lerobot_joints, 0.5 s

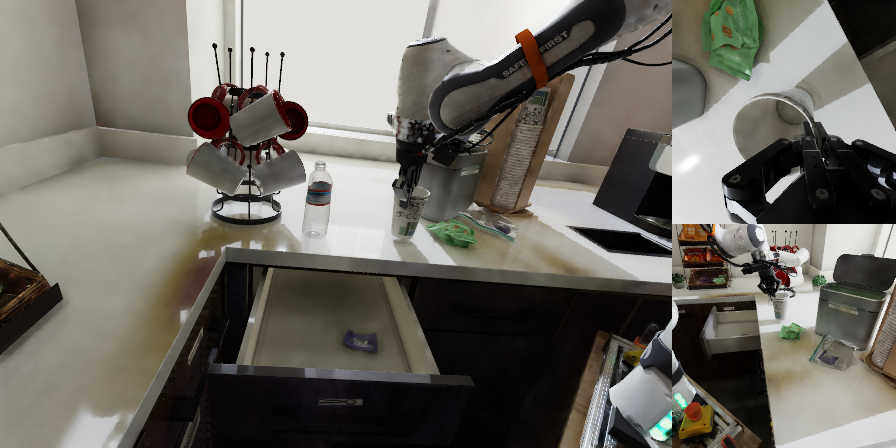R joints 17 3 -10 -126 -22 130 7, 549 10 117, 7 -27 -96, -22 94 -28, 9. Camera 172 682 369, 60 -69 -41, -71 -69 12
{"j1.pos": 16.7, "j2.pos": 3.0, "j3.pos": -10.1, "j4.pos": -126.1, "j5.pos": -21.6, "j6.pos": 129.7, "j7.pos": 7.2, "grip.pos": 10}

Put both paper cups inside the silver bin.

{"j1.pos": 16.5, "j2.pos": -1.6, "j3.pos": -10.3, "j4.pos": -121.3, "j5.pos": -19.9, "j6.pos": 121.0, "j7.pos": 1.6, "grip.pos": 9}
